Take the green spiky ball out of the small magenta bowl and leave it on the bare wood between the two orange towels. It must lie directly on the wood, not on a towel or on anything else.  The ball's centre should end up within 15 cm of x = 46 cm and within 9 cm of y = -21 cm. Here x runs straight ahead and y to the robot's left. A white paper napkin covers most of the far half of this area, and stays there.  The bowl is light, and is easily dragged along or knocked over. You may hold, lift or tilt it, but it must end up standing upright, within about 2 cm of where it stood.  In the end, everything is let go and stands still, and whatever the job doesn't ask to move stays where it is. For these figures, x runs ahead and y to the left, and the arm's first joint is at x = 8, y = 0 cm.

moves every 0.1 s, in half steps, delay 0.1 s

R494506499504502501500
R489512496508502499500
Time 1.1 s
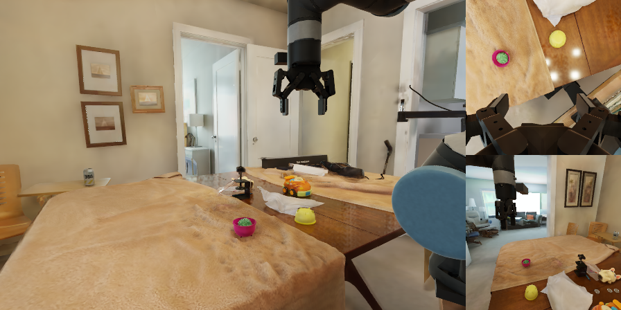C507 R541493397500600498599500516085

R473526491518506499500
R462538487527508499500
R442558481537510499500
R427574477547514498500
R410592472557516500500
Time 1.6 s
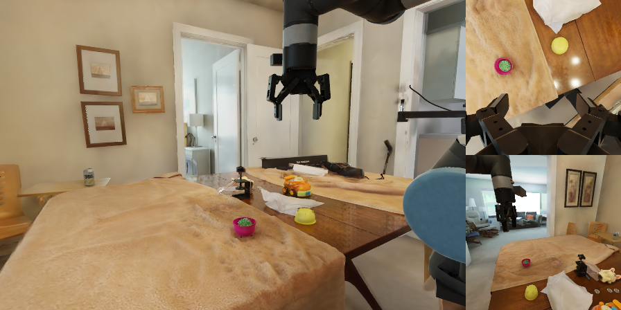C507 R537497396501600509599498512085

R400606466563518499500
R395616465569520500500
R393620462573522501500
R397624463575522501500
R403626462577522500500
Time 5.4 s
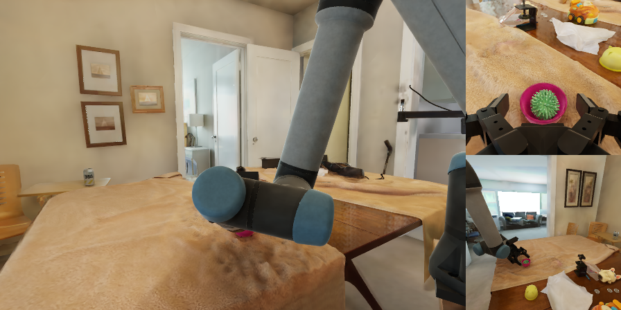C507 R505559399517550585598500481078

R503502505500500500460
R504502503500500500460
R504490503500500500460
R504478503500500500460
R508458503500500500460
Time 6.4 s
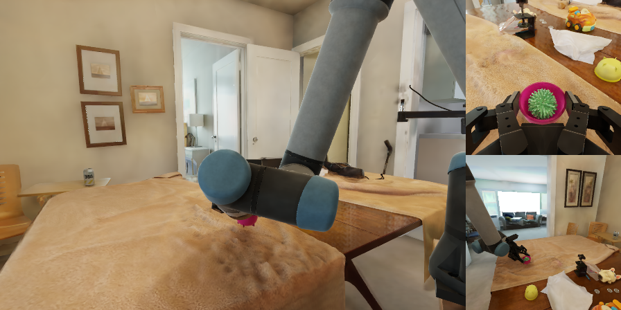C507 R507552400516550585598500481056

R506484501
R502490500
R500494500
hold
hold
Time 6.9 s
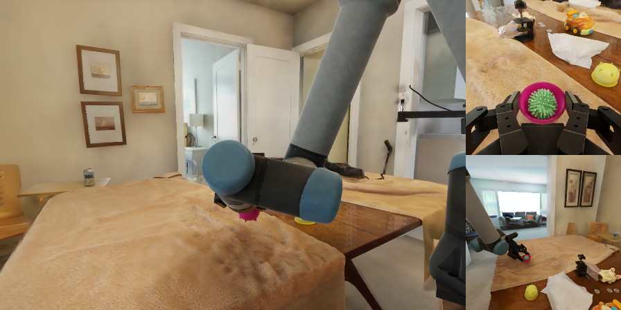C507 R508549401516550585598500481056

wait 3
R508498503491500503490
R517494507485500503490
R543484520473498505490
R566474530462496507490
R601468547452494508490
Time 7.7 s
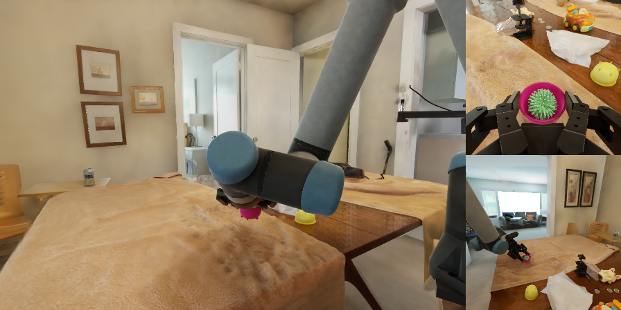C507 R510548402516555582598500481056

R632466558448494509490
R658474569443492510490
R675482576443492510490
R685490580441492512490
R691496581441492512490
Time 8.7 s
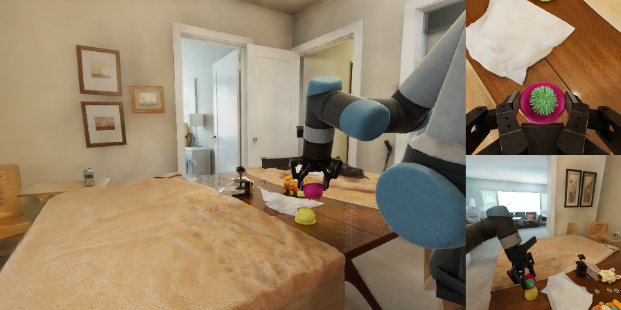C507 R562545426505594533599498488056

R640558558441500510490
R601576538441500510490
R569586525439500509490
R540576513439500509490
R522564504439500509490
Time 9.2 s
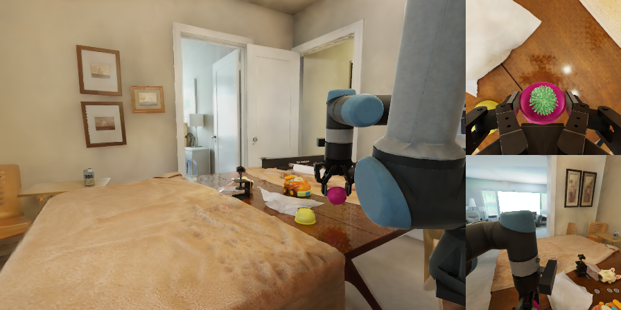C507 R579553432501600506599499488056

R510546500439500509490
R505532497438500507490
R503522496433500508490
R501514496431500508490
R501508496427500509490
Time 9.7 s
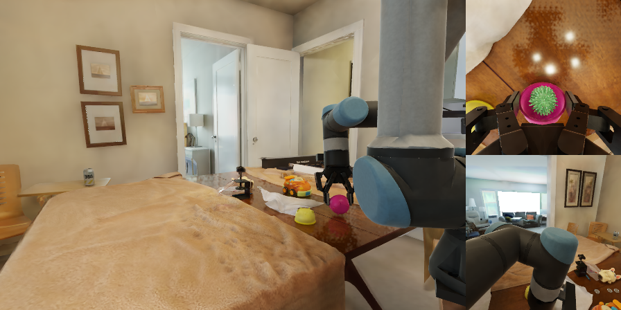C507 R580560432497596474599500488056

R501502496425500509490
R501500496425500509490
R501498496427500509490
R501498496433500508490
R501500496442500506490
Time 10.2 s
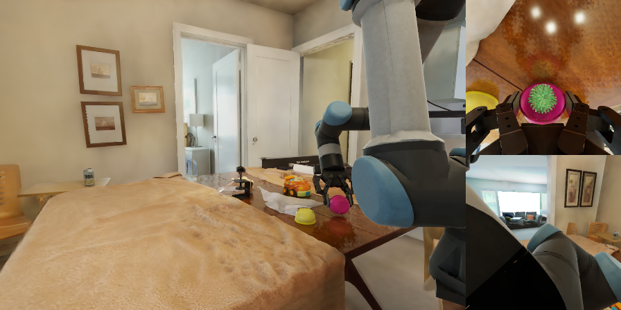C507 R580560432493579439599500488056

R500500498459500505490
R500502500473500503490
R500502500486500501490
R500502500494500501490
hold
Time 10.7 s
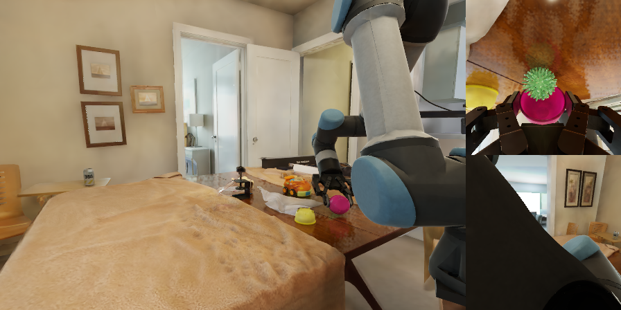C507 R580560431491565424599500488056

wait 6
R500492498504500499490
R499484494508500499490
R499464486521500498490
R496446477531500495490
R484426465546500492490
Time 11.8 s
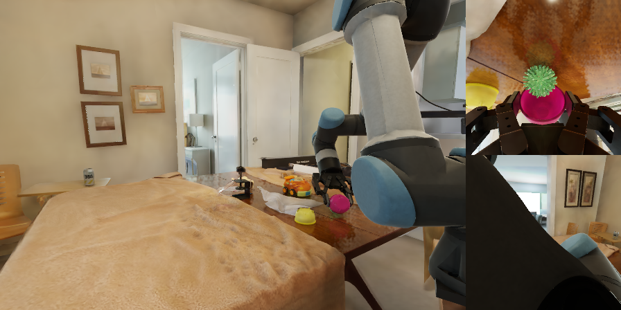C507 R580559431491567426599500488056

R474412455557502490490
R443416445569502488490
R416426438579502488490
R384448434590502486490
R361468434598502485490
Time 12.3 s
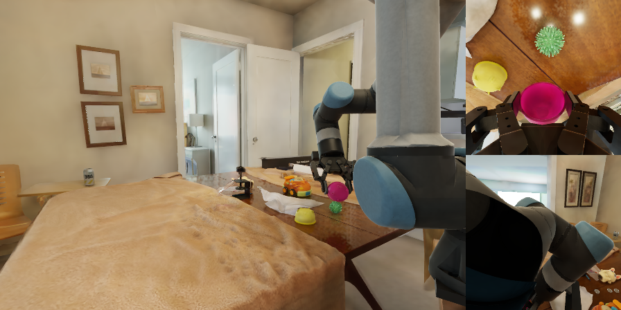C507 R575547424495587450599498487056

R347484436604502486490
R339492436608502485490
R335496436610502485490
R333496435612502488490
R331496435610502487490
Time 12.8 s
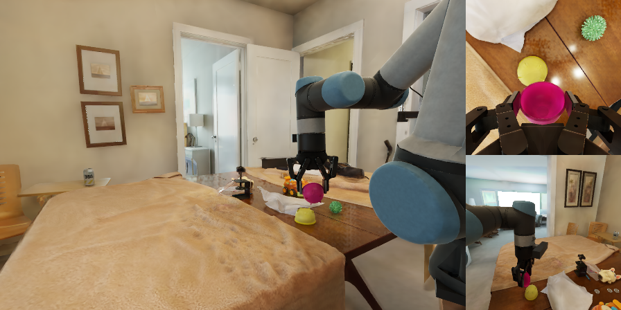C507 R552545416505600502599496485056

R331494433610502489490
R332492431605502491490
R332492431601502490490
R337502432593502490490
R341512433587500491490
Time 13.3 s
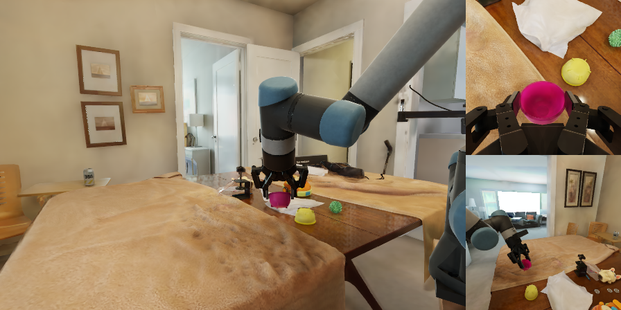C507 R527545407513583554598496482056

R366532443576500493490
R389550452566500494490
R421560465549498497490
R447564476537498497490
R470558484525498498490
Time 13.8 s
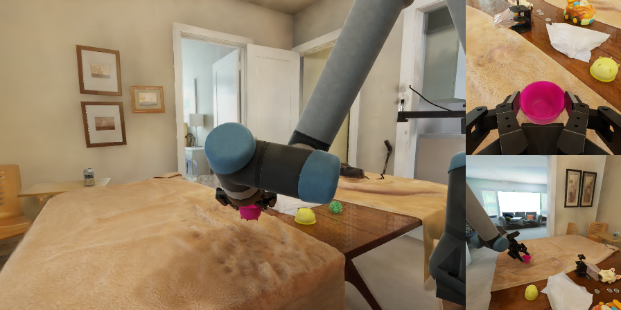C507 R508550400517557580598499481056

R483548491514500499490
R493538495508500499490
R497530495
R498520498
R498512498
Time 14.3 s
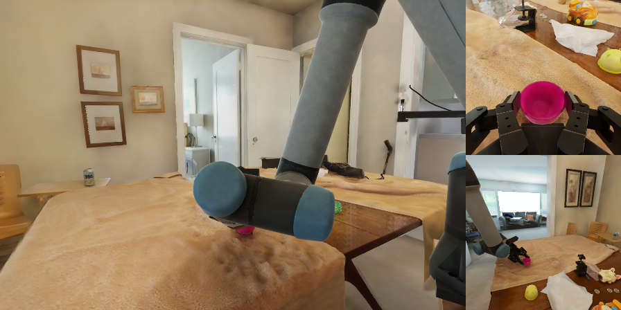C507 R505558399517550585598500481056

R498506498
hold
hold
hold
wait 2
R498498498500500500529
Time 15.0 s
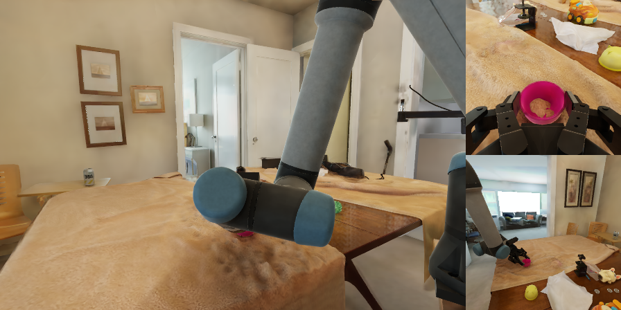C507 R505559398517550585598500481056

R500498498500500500529
R500498498500500500529
R500496498500500500529
R497488491500500500523
R497482485500500500510
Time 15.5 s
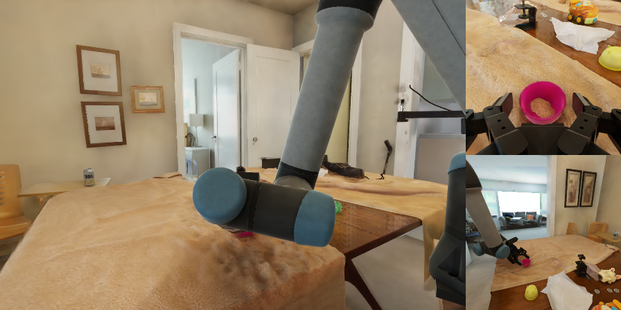C507 R505559398517550585598500481080

R494462466
R489446449
R486426430
R483412416
R485412416
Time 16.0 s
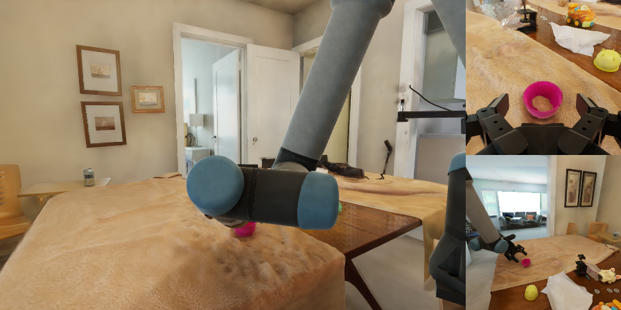C507 R504553392517550585598500481085

R486416420
R489432437
R493448450
R495466469
R497480481
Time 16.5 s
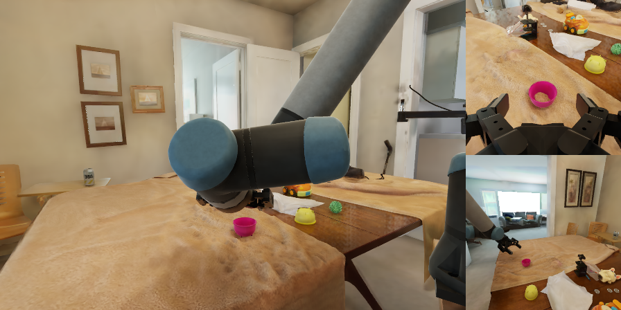C507 R502542381517550585598500481085

R498490489
R499494496
hold
hold
hold
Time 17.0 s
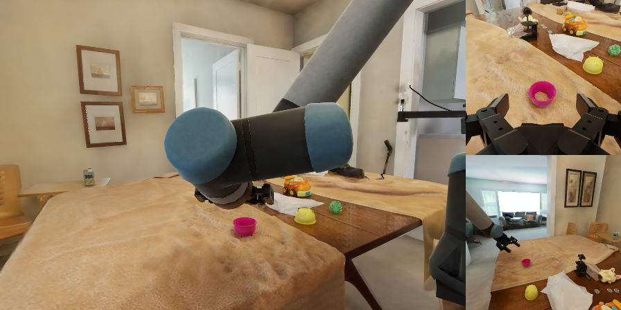C507 R502540380517550585598500481085

hold
hold
hold
hold
hold
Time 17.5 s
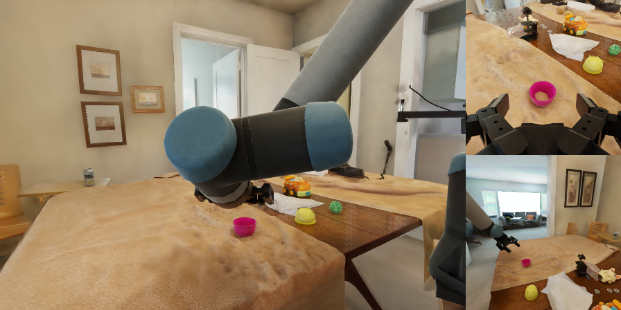C507 R502539380517550585598500481085

hold
hold
hold
hold
hold
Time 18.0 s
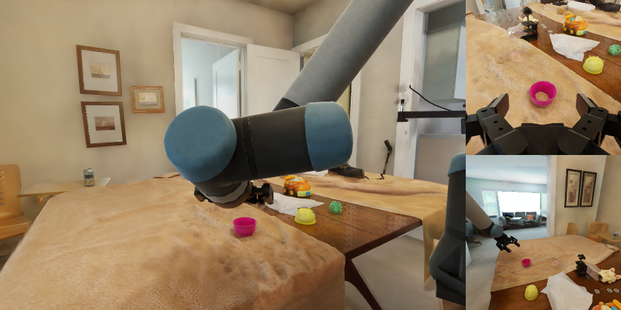C507 R501539380516550585598500481085

hold
hold
hold
hold
hold
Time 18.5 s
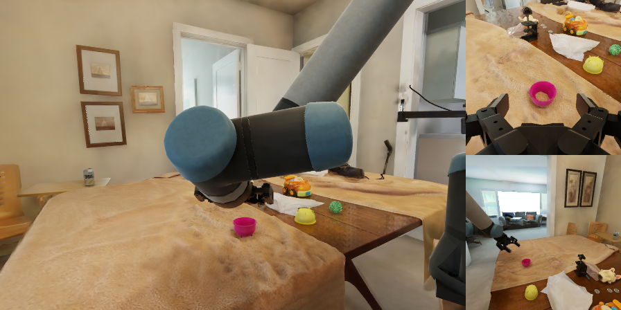C507 R501539380516550585598500481085

done
